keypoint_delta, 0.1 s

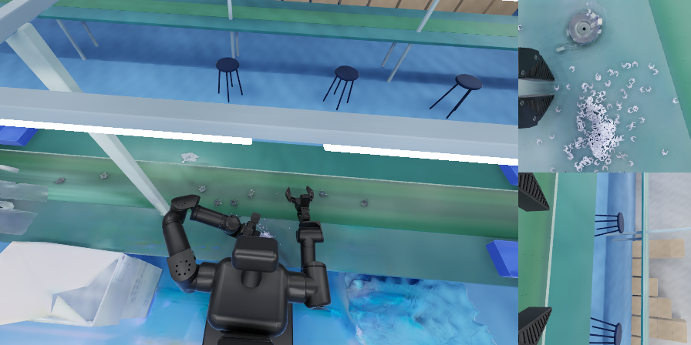R 270 1186 649, -7 27 96, 100 -1 7, 108. L -6 1311 333, 1 100 0, 93 -1 -37, 17. Camera 1339, 2 85 53, 100 -3 0

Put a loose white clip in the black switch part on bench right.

L500503502504500498496500501
